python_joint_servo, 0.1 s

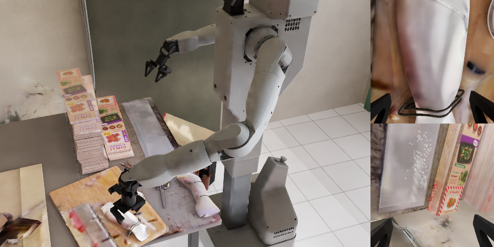R joints 58 -46 -40 120 35 18 40, 343 -509 204, 61 19 -77, 73 23 64, 89. L joints 57 44 -77 -58 11 33 57, 692 365 67, 8 -12 -99, -89 -46 -1, 88. Torso joints -147. Base. Head 3 57. Camera 857 1540 1321, -27 -78 -56, -94 33 0
right.servo_j([1.006, -0.803, -0.693, 2.100, 0.619, 0.318, 0.697])
right.gripper.move(0.089)
left.servo_j([0.994, 0.774, -1.343, -1.004, 0.191, 0.584, 0.995])
left.gripper.move(0.088)
torso.move(-0.147)
base.move(0.000, 0.000, 0.000)
head.move(0.047, 0.992)

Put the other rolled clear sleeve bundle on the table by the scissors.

left.servo_j([0.974, 0.737, -1.346, -0.946, 0.192, 0.554, 0.977])
left.gripper.move(0.090)
